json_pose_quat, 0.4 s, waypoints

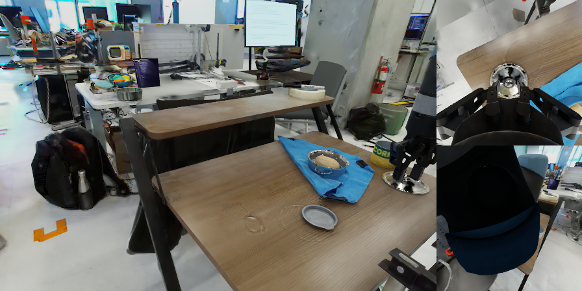R 510 -249 26, 0 -1 -100, 32 95 -1, 42. Camera 275 434 340, 77 -47 -43, -50 -86 4
{"arm": {"position": [0.510, -0.249, 0.026], "rotation": [0.000, -0.160, -0.987, 0.003], "gripper": 0.042}}

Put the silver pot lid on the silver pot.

{"arm": {"position": [0.510, -0.249, 0.025], "rotation": [0.001, -0.161, -0.987, 0.002], "gripper": 0.002}}
